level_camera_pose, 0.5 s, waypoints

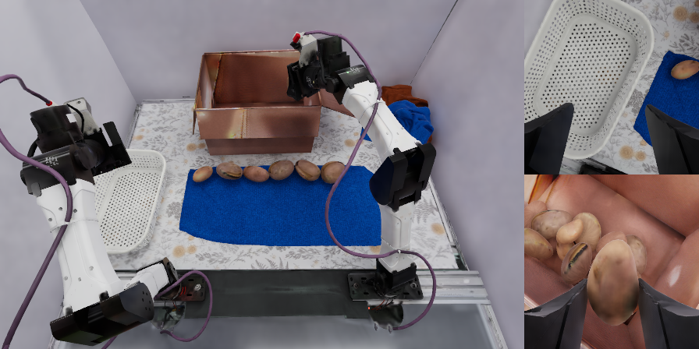R 87 586 661, -52 52 67, 80 2 60, 42. L -389 549 374, -29 68 67, 92 0 39, 69. Camera 852, -2 86 51, 100 2 0
R522647415448552567580502560042 L403637343471568567592500539069

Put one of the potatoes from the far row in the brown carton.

R518642420449543575583499556000
